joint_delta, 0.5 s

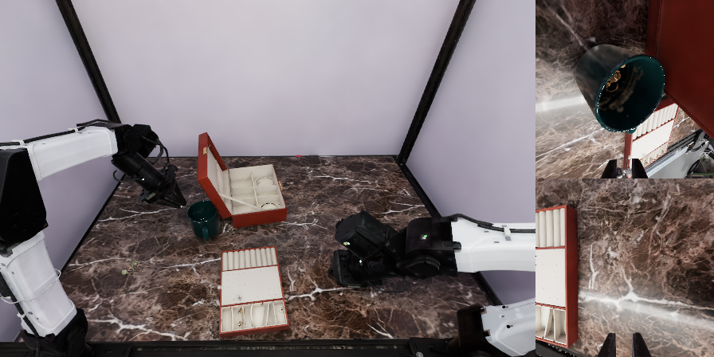R joints 68 69 42 -34 10 59, 149 -150 98, 35 35 -87, 11 -93 -34, 15. L joints -11 103 86 -65 32 -21, 335 243 142, -2 -55 -83, 15 -83 54, 12. Camera -166 5 652, 76 0 -65, -1 -100 0

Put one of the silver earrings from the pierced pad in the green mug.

R500500500500500500501 L466554487606517433495
